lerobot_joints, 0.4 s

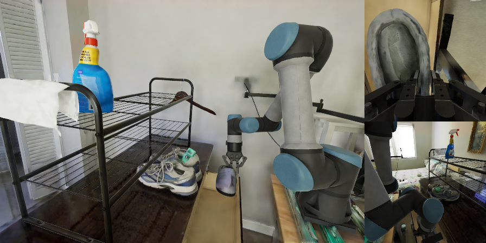R joints -235 -70 132 -136 -88 29, 322 -211 -46, -13 25 -96, -99 -12 11, 17. Camera 308 691 447, 33 -91 -26, -94 -35 5
{"j1.pos": -235.0, "j2.pos": -69.8, "j3.pos": 131.8, "j4.pos": -135.7, "j5.pos": -88.0, "j6.pos": 28.6, "grip.pos": 20}

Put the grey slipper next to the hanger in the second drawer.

{"j1.pos": -229.7, "j2.pos": -43.1, "j3.pos": 129.2, "j4.pos": -160.0, "j5.pos": -86.4, "j6.pos": 33.5, "grip.pos": 0}
